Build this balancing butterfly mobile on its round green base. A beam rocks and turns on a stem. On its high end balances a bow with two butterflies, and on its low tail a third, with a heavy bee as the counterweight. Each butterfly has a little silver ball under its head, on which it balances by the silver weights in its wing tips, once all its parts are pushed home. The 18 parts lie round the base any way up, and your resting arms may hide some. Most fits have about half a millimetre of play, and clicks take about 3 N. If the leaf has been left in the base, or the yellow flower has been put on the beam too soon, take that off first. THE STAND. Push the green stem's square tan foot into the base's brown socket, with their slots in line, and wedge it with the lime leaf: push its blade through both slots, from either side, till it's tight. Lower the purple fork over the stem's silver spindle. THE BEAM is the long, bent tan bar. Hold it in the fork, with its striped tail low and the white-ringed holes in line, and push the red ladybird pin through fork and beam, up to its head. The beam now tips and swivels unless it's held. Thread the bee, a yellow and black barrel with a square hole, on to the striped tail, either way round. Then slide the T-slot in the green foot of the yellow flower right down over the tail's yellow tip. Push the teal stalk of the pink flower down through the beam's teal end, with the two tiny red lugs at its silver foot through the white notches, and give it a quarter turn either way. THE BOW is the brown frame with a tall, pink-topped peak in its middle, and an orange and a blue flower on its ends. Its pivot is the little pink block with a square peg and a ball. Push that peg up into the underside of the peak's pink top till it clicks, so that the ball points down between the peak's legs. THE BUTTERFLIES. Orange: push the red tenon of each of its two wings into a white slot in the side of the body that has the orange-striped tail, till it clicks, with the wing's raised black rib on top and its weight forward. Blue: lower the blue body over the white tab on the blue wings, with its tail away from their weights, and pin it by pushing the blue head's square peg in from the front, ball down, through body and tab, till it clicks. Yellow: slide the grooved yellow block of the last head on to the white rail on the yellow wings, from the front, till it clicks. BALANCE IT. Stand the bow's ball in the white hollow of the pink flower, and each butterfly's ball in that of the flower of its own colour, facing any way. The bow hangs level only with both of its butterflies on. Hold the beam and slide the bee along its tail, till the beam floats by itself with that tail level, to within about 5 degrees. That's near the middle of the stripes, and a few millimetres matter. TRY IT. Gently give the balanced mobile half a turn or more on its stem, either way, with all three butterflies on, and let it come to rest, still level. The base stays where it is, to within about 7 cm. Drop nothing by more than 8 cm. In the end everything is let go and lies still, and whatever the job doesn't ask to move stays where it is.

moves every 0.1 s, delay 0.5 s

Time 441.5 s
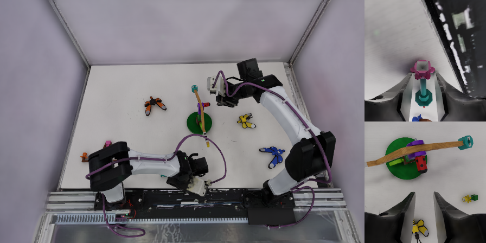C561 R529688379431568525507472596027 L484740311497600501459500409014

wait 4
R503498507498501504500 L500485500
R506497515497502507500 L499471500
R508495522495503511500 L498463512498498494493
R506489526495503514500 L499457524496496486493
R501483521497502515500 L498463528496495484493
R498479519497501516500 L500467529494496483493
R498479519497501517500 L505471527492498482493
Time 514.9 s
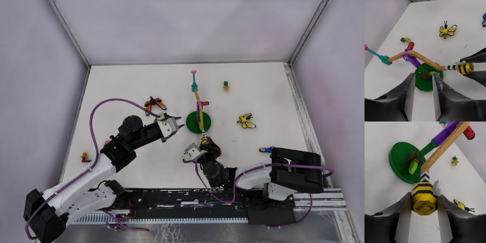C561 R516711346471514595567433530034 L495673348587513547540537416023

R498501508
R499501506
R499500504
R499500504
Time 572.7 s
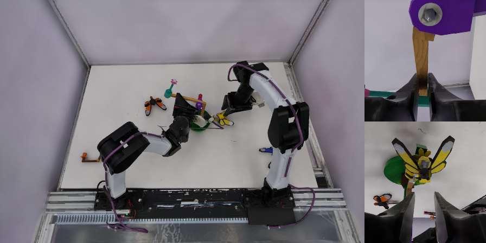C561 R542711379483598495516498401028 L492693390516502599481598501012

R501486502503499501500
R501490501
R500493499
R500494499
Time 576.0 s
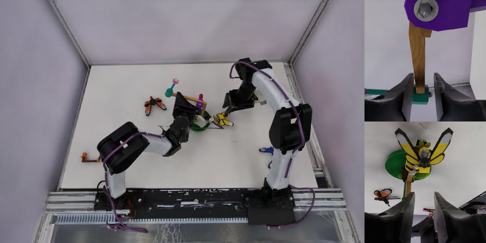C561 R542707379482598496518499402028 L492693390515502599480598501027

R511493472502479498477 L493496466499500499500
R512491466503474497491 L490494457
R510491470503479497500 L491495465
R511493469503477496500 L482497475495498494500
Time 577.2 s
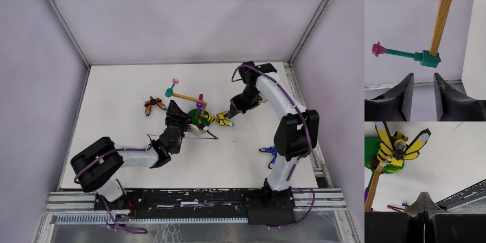C561 R547705366485599495557504418000 L482683375519505598499600496027

R512501471502467494500 L480529498475501494500
R512501473502467494500 L482524499475501493500
R511501474503467494500 L484519500476500492500
R510502476503467495500 L485519500476500492500
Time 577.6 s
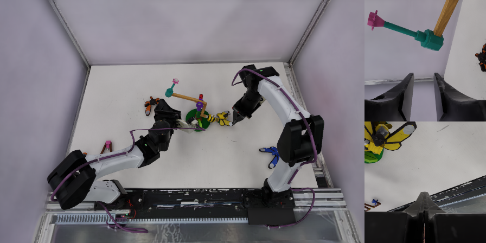C561 R549704360488599494575505434000 L475684375521516596510598482027

R510503478503467495500 L485519500476500492500
R509503481503467495500 L485521501476500492500
R509504483503467495500 L485520501476500492500
R508505484503468494500 L487520502476500492500
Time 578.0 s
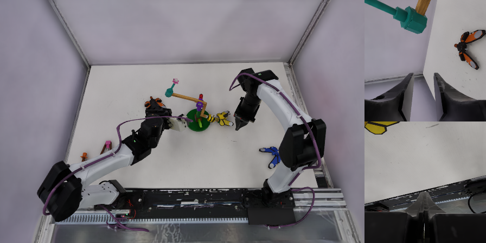C561 R551704353493600494592504460000 L467689376523534591520590461027

R508505486503468495500 L488521503475500492500
R506506490504468495500 L489525505474500493500
R505506492504468496500 L489528505473500493500
R503507494504468495500 L490529505473501493500
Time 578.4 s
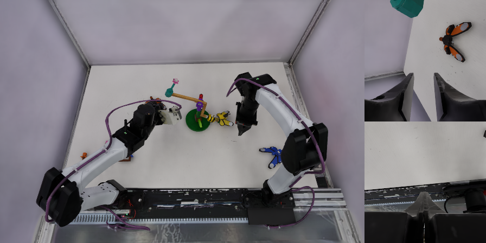C561 R553705348497600493599503488000 L461692377524548584529579446027

R502508496504468496500 L490528505474501493500
R501508498504468496500 L491529507474502493500
R501509499504468496500 L491529508474502493500
R499509500505468496500 L491530509474503493500
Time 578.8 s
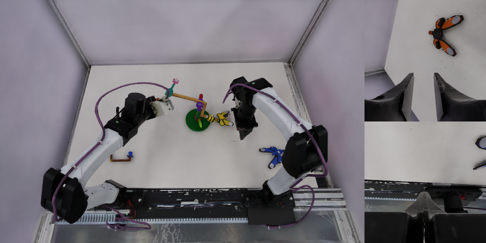C561 R553706345500600494599501515000 L455695381527561575538565434027

R497509501505468496500 L491530510474503492500
R496509503505468496500 L492532511474504492500
R495510505505468496500 L492532511473506493500
R493511506504468496500 L493534513473507493500
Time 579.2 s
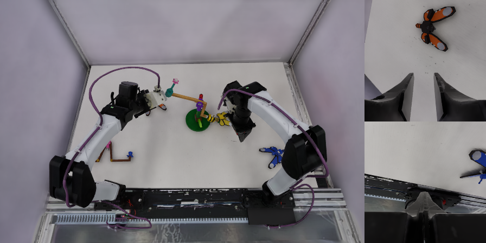C561 R553708344503600495592499539000 L451699385530571564543550424027

R492513506504468495500 L493535513473509493500
R490514508503468495500 L494536511475510493500
R489517508503469495500 L495537509475511492500
R487519510502469494500 L498535506477511493500
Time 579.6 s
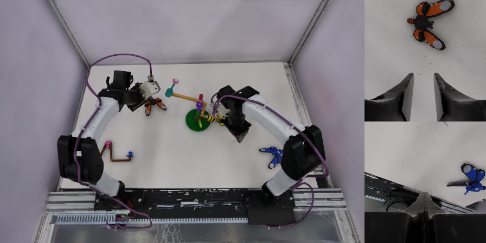C561 R550710344505600499578497563000 L446705393535580549547530417027

R485521510502469494500 L499532506478511493500
R483522511502468493500 L504531501481510494500
R481522512503468494500 L508530496483509494500
R480522512503469494500 L511527488486507495500
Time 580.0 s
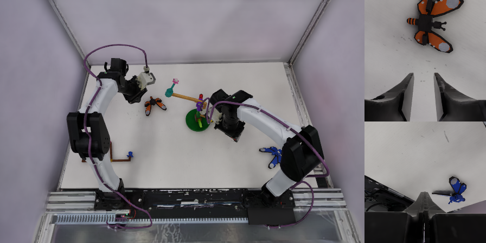C561 R546712346506600504554493584000 L442714404542586531545510411027

R478522513503469494500 L512523486489506496500
R476522513503469494500 L510516485491505496500
R474522514503469494500 L509513487493504497500
R471520516504469494500 L508513487493504497500
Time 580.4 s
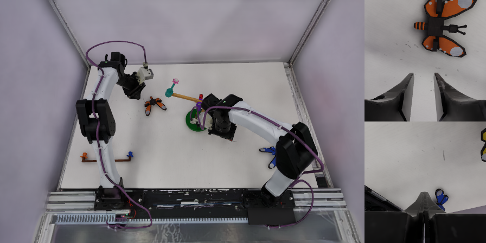C561 R541716348507600506532492594000 L441720410546587520540500408027

R468519518505469495500 L508513487493504497500
R464518520506469496500 L507513487493504497500
R461517521506468497500 L507513487493504497500
R463516524506473497500 L506513488493504498500
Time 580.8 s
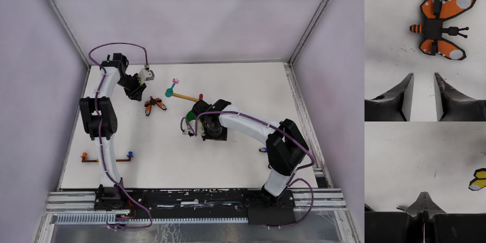C561 R534723351509599509501491600000 L442723410548586516539496408027

R467514525505477497500 L504512490494503499500
R473512524505483498500 L502507493496501500500
R479510520505486498500 L502500497
R486507518504490498500 L501496500
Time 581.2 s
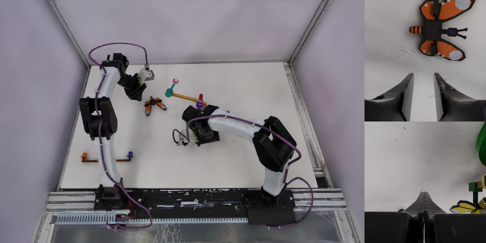C561 R525728354509599513473490596000 L443723409549586515537495407027

R490505516503493498500 L501496500
R492504516503495499500 L501497500
R495503515503497499500 L501497500
R497504514503498498500 L501497501
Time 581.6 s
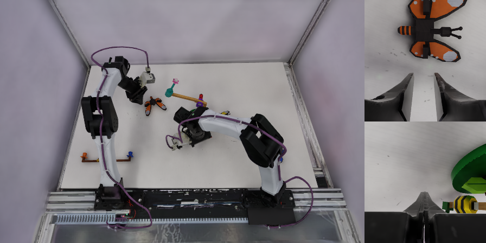C561 R518732359508598516460489591000 L443727407550586510536490407027

R498504515502499498500 L500497501
R499504515 L500497501
R500504511 L499497501
R501503507502499498500 L499496501
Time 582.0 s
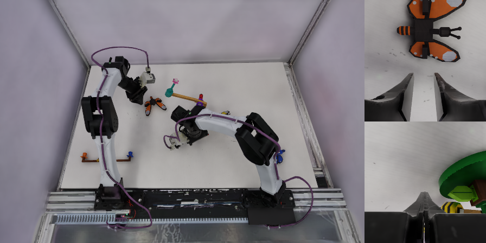C561 R515733362507598517456488589000 L444727407550586509536489407027

R502503504502499498500 L499496501
R502503503502499498500 L499496501
R501503503501499498500 L499496501
R501503503501499498500 L499496501
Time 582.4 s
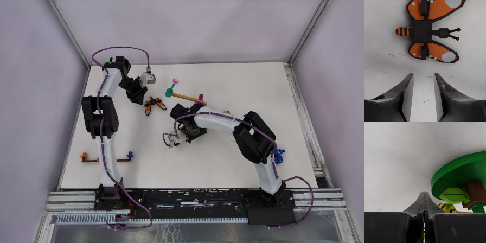C561 R514733366507598518456487589000 L444727407550586509536489407027

R501503503 L499496501
R501502502 L499498500
R500501502
hold
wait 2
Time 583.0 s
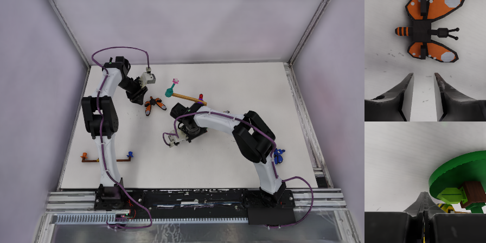C561 R515734366508598518455487589000 L444726407550586509536489407027

hold
R499500502
R498500504
R498501505501499501500
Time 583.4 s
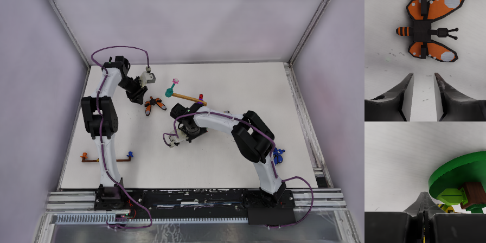C561 R515734367509598519455487588000 L444726406550586510536490407027

R498501506
R499500505
R500500505
R499499507
R499497509502500501500
R499497507
R499496508
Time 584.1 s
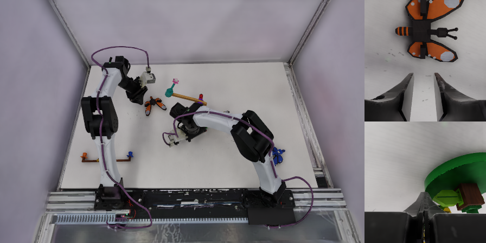C561 R514734368508598519454486588000 L444726406550586510536490407027

R499495511503500501500
R499495511503500501500
R498495510503500501500
R498495510504500501500
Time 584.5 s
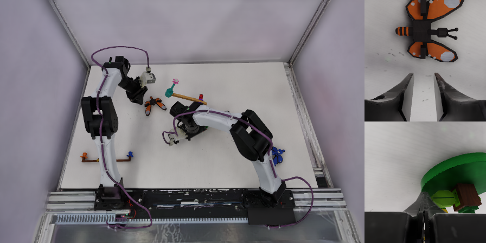C561 R514735369508598519454486588000 L444726406550586510536490407027

R498495510504500501500
R498495510504500502500
R498496510504500502500
R498496510504500502500
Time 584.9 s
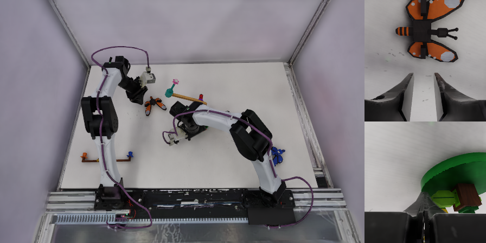C561 R514735369508598519454487588000 L444726407550586510536490407027

R497496509504500502500
R497496511504500502500
R496496512504500502500
R496496514504500502500
R495496516504500502500
R495496516504500502500
R494496515504500502500
R493496515505500503500
R493495515505500503500
R493496515506500504500
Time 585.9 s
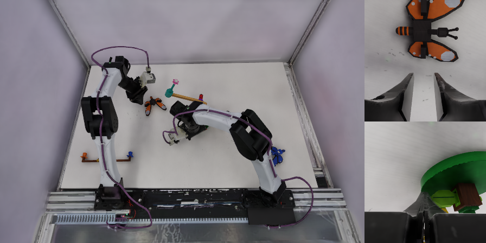C561 R515735370510598518454488588000 L444726407550586510536490407027

R493496515506500504500
R493496515506500504500
R493496515506500504500
R497496500504500503500
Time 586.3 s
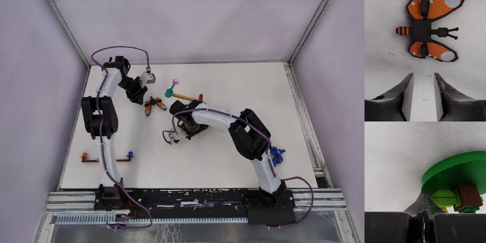C561 R515735370511598517454490588000 L444726407550586510536490407027

R500495485502500501500
R504496471500500500500
R503495472
R511477463499506501522
R517462456500512501522
R523460458500516500540
R526463461499518499524
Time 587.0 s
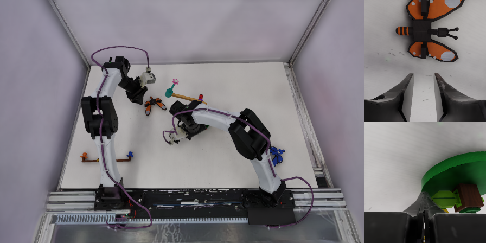C561 R516736369511598519454489588000 L444726407550586510536490407027

R527472466497518497517
R529480468496518496500
R532475468497522496500
R535465469500526498500
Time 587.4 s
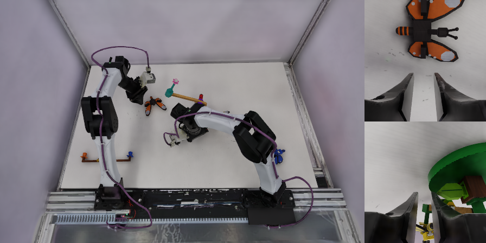C561 R517729365509597523460483590026 L444726407550586510536490407027

R536458468502529499500
R537455470504531499500
R537457471504532499500
R537460471504532499500
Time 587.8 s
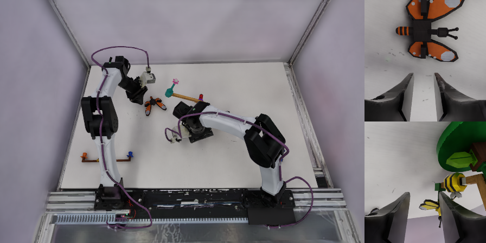C561 R522723362513596523473481595042 L444726407550586510536490407027

R538464470504532498500
R538465470505532498500
R537466471506532499500
R536467471506531499500
